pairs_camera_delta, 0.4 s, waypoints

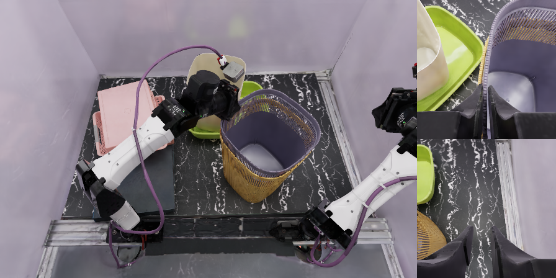R 445 -73 652, 8 -56 83, 100 5 -6, 22. L 87 -101 776, 71 -30 64, 68 52 -51, 7. Camera 951, -2 -51 -86

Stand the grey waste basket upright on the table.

R: position x=+0 y=+0 z=+0 rotation rx=+0.1 ry=+0.0 rz=-0.1 grip=-1 | L: position x=+1 y=-13 z=-18 rotation rx=+0.6 ry=+1.2 rz=-0.9 grip=-7
